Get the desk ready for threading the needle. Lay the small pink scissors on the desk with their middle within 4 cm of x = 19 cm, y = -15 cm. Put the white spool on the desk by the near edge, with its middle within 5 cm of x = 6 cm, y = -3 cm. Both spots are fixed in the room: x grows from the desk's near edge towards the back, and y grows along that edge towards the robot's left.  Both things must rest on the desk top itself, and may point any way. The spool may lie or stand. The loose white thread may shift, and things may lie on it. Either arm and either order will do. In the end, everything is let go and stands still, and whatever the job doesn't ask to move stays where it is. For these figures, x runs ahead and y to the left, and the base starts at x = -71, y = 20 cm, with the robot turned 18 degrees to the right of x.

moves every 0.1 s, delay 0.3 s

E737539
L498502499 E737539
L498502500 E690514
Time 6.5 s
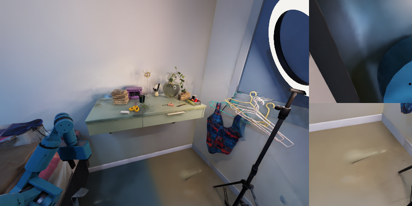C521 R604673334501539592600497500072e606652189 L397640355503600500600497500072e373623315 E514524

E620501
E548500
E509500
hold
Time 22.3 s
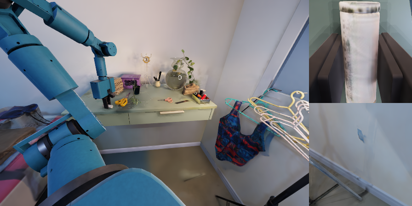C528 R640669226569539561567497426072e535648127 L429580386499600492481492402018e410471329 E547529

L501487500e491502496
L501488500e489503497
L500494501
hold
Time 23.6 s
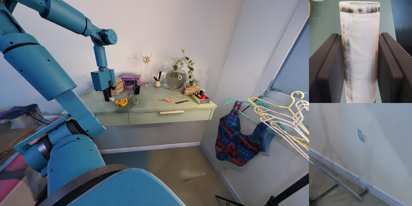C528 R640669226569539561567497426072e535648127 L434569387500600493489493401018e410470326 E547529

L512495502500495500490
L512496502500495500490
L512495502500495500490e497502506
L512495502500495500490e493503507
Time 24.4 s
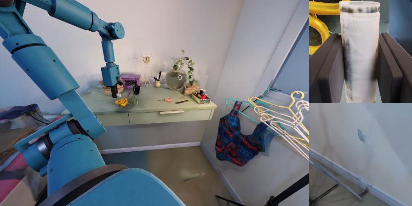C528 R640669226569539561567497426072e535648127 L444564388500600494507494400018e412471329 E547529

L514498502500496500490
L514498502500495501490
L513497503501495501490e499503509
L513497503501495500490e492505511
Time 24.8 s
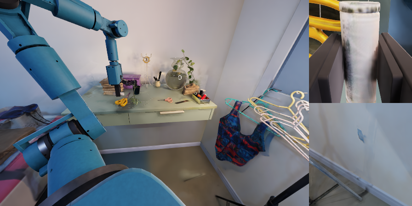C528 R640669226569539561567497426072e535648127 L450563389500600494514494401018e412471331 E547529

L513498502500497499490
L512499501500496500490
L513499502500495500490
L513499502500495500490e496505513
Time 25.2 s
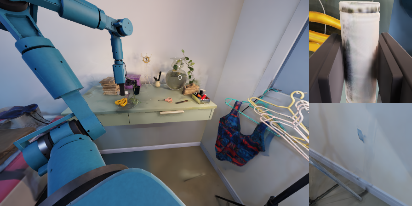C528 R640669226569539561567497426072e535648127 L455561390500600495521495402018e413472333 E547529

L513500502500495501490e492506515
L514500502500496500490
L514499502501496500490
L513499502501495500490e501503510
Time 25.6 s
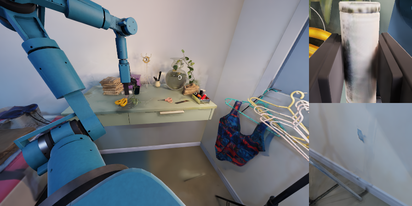C528 R640669226569539561567497426072e535648127 L461561391500600495530495405018e416472337 E547529

L507500502e491507514
L508500502500498500490
L512500502500496500490
L513501502500495500490e503504511
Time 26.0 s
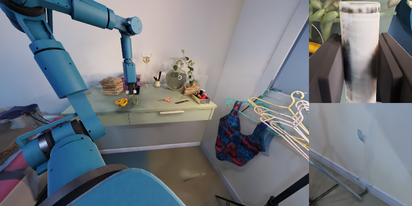C528 R640669226569539561567497426072e535648127 L466561391501600496535496407018e417473340 E547529

L513501502500495501490e500506514
L514501502500496500490
L514501502500496500490
L513500502500495500490
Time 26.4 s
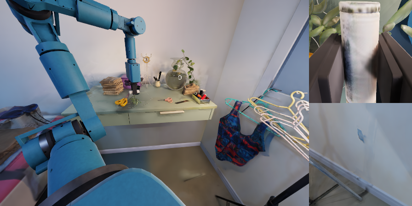C528 R640669226569539561567497426072e535648127 L471561392500600496542497409018e419474343 E547529

L513501502501495500490e500506513
L513502502501495501490e497507516
L514503501500495500490
L513502502500494500490
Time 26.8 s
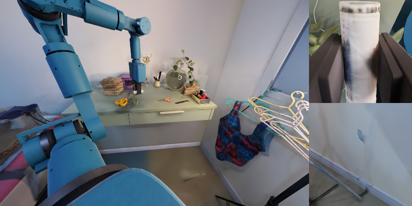C528 R640669226569539561567497426072e535648127 L477561393500600498549498413018e422475346 E547529

L513502503500494500490e506504510
L512502502500495500490e502506513
L511505501500495500490
L510507501501494500490
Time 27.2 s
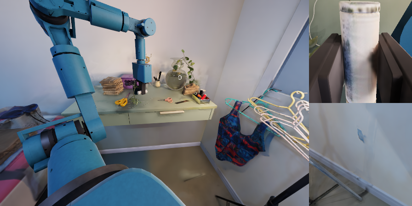C528 R640669226569539561567497426072e535648127 L482562394500600498557498418018e425476349 E547529

L508506501501494501490e502505509
L507505501500495501490e499507513
L507506501500496500490
L506505501500496500490
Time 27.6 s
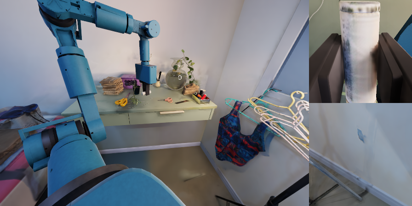C528 R640669226569539561567497426072e535648127 L487564395500600499564499423018e427477352 E547529

L505504501500497500490e499505509
L504503501e495506511
L502504500500498500490
L501505500500496500490
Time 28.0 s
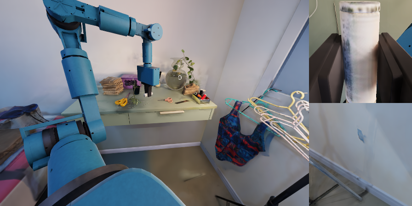C528 R640669226569539561567497426072e535648127 L489566395500600499569499427018e428479355 E547529

L501505500500497500490
L500504500500498500490e495505508
L500504500500498500490e493506510
L501504499500498500490
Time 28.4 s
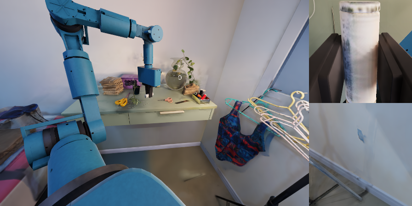C528 R640669226569539561567497426072e535648127 L490567395500600499571499430018e427480358 E547529

L501503500
L501503500500498500490
L500503500e496504506
L500502500500498500490e495505508
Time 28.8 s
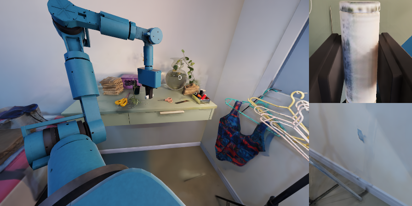C528 R640669226569539561567497426072e535648127 L491569395500600499574499433018e426482360 E547529

L501502500
L500503500
L500503500500498500490
L500502500
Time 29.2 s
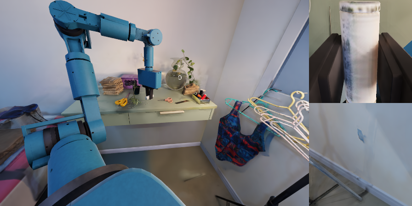C528 R640669226569539561567497426072e535648127 L491570395500600500575500434018e426482361 E547529

L500502500
L501502500500498500490
L501502500e497504506
L500503500e496505507
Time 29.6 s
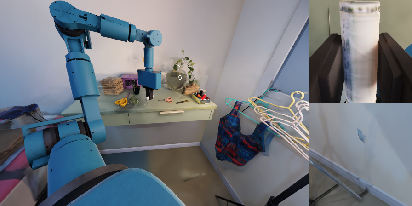C528 R640669226569539561567497426072e535648127 L491571395500600500576499436018e426483362 E547529

L500502500500499500490
hold
hold
hold
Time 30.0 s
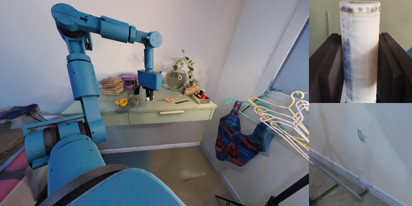C528 R640669226569539561567497426072e535648127 L491572395500600500578500438018e425484363 E547529

hold
L500507500
L500512501
L499513501
L499513501
L499512501
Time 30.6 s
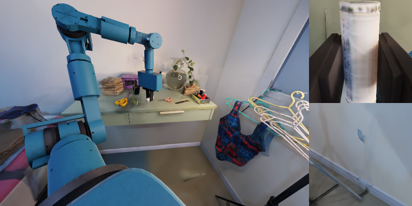C528 R640669226569539561567497426072e535648127 L491574395500600500578500438018e426484363 E547529

L500511501
L500510501
L499507500
L499503500500500500514
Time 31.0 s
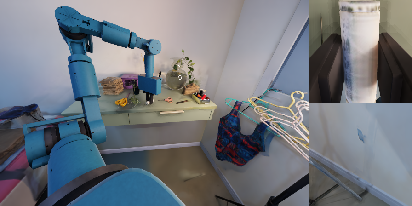C528 R640669226569539561567497426072e535648127 L491580396500600500578500438018e426485365 E547529

L500501500500500500513
L500500500500500500506
hold
hold
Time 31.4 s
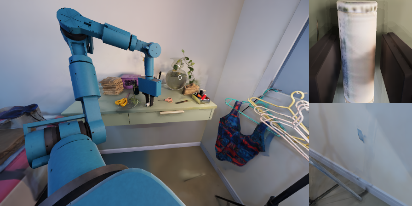C528 R640669226569539561567497426072e535648127 L491582396500600500578500438031e426485366 E547529

hold
L500494500
L500488500
L501487500
L501490500
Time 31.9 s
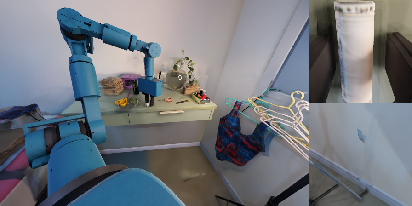C528 R640669226569539561567497426072e535648127 L490581396499600500578500438031e426485365 E547529

L500490500500500500525
L500487500500500500525
L501490501500500500513
L500496501
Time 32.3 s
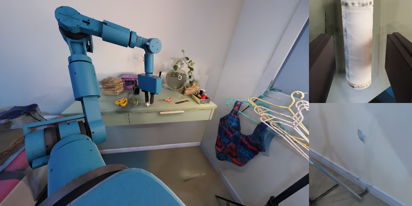C528 R640669226569539561567497426072e535648127 L490576396499600499578500438043e426485364 E547529

hold
hold
hold
L503500502501502500500e502501501
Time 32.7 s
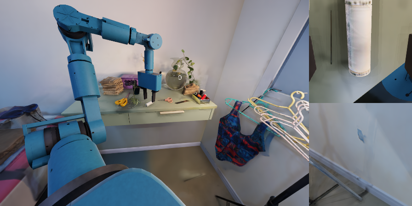C528 R640669226569539561567497426072e535648127 L491573396499600500578500437056e427485365 E547529

L510497507502508500500e508503506
L519494514502515501500e517508512
L527494518502520502500e526512517
L533495520502524502500e530516521
L536496519501527501500e532521523
L536499516499527501500e531524523
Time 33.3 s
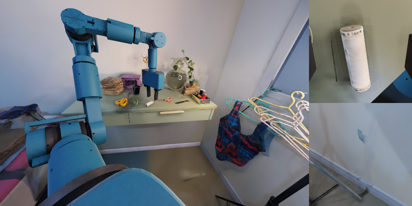C528 R640669226569539561567497426072e535648127 L500570402498600503559504419056e434489369 E547529

L534502514498525500500e531526522
L530505511497522499500e527526520
L523506507497518500500e523524516
L517506505497513500500e517519512
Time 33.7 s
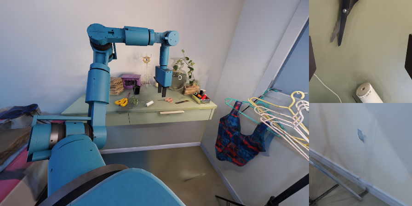C528 R640669226569539561567497426072e535648127 L513569409499600504525504403056e445496377 E547529

L510505503498507499500e510512507
L504503501e503504503
hold
hold
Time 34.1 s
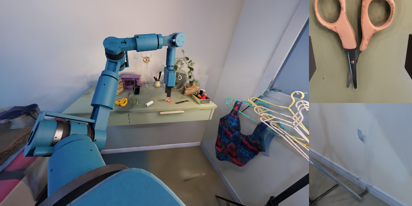C528 R640669226569539561567497426072e535648127 L521571411500600500505500400056e453504382 E547529

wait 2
L497504501500501500495
L494510502500501500495
L493510502
L492510502500501501500
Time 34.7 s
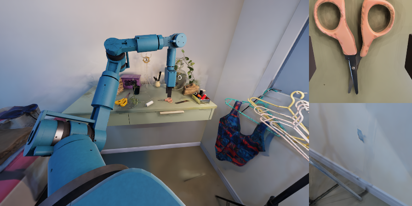C528 R640669226569539561567497426072e535648127 L521572412500600500504500400054e453505383 E547529

L493511502
L494510502
L496506501
L498506500
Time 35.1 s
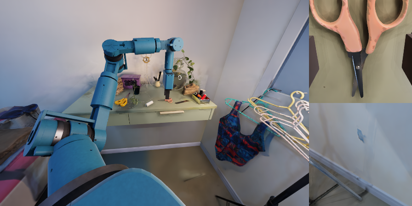C528 R640669226569539561567497426072e535648127 L518577412500600500503500400052e450506385 E547529

L500508500
L500509500
L500508500
L499507500
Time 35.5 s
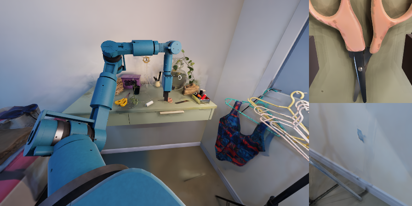C528 R640669226569539561567497426072e535648127 L517580413500600500503500400052e448508386 E547529

L499504500500501500461
L500501500500501500461
L501499500500500499474
L500497500500500500487
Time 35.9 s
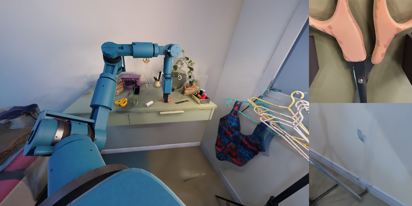C528 R640669226569539561567497426072e535648127 L517582413500600500503500400039e448508387 E547529

L500499500500500500487
L500500500500500500487
L500494500
L500488500
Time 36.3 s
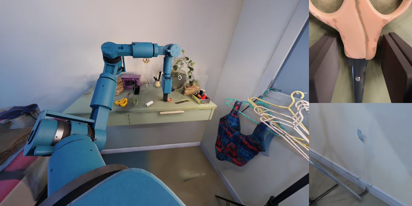C528 R640669226569539561567497426072e535648127 L517582413500600500502500400026e448508387 E547529

L500487500
L500486500
L501491500
L501497500
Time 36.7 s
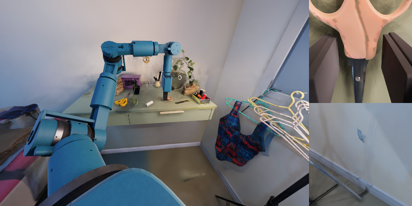C528 R640669226569539561567497426072e535648127 L516578413499600500502500400026e448507386 E547529

hold
hold
hold
L497501512e501503502
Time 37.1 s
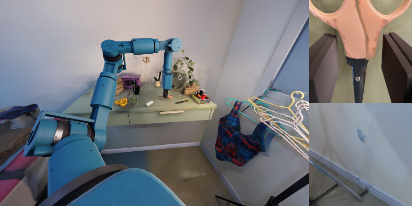C528 R640669226569539561567497426072e535648127 L516576413499600500502500400026e449507386 E547529

L489504539e505510507
L480507556e508515510
L480507545e506513508
L491503519e502506504
L498501502
hold
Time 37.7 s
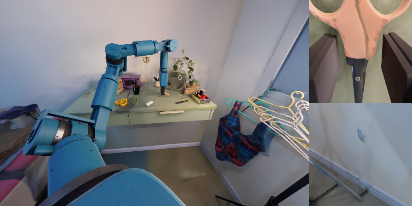C528 R640669226569539561567497426072e535648127 L510577431500600500502500400026e451510388 E547529

hold
hold
hold
L500504501
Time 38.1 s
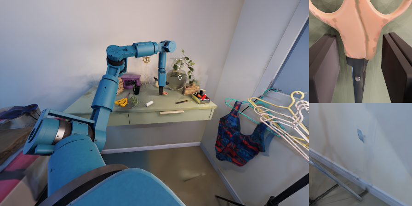C528 R640669226569539561567497426072e535648127 L510578432500600500502500400026e451512389 E547529

L500508501
L500508500
L500507500
L500507500
L500506500
L499504501
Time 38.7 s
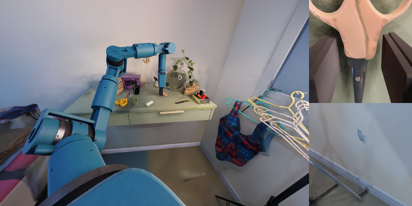C528 R640669226569539561567497426072e535648127 L510581432500600500502500400026e450512389 E547529

L499502501500499500514
L500501500500499500507
hold
hold
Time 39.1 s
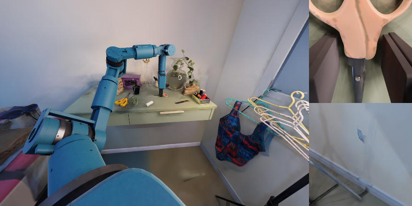C528 R640669226569539561567497426072e535648127 L510582432500600500503500400032e450513390 E547529

hold
hold
hold
L500494500
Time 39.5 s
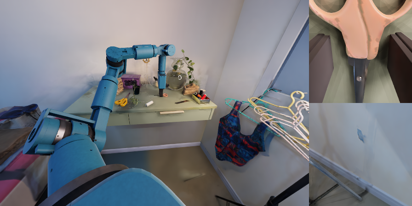C528 R640669226569539561567497426072e535648127 L510582433500600500503500400034e450513390 E547529

L500488500
L500486500
L500490500
L501496500
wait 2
